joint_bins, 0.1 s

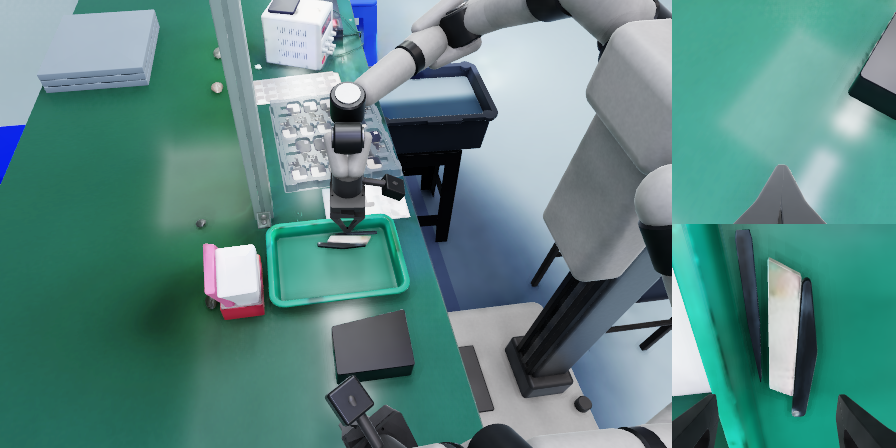R joints -33 46 -43 -102 -48 -47 -77, 410 -142 78, -1 1 -100, 12 99 1, 53. L joints 8 48 19 -119 5 31 -74, 474 290 147, 37 -61 -70, -86 -52 -1, 0. Camera 512 477 834, -8 -62 -78, -99 13 0

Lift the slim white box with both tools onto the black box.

128 127 128 128 128 128 127 152 128 128 128 128 128 128 128 0
